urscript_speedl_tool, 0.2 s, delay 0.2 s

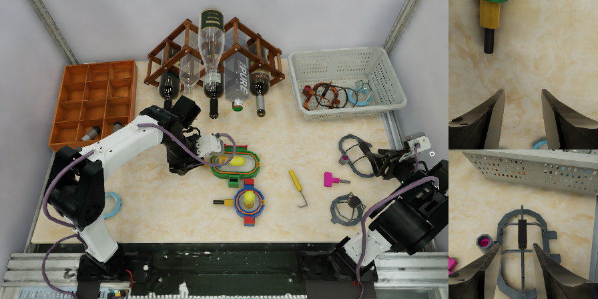R 410 860 457, -36 17 92, 93 8 35, 34. L -156 878 433, 25 97 1, 13 -2 -99, 40. Camera 957, -3 87 48, 100 4 0

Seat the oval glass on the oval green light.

speedl(in_tool([0.000, 0.000, 0.000, 0.00, 0.00, 0.00]), a=5) # right
rq_move(160) # right
speedl(in_tool([-0.137, 0.039, -0.033, 0.01, -0.03, -0.16]), a=5) # left
rq_move(117) # left
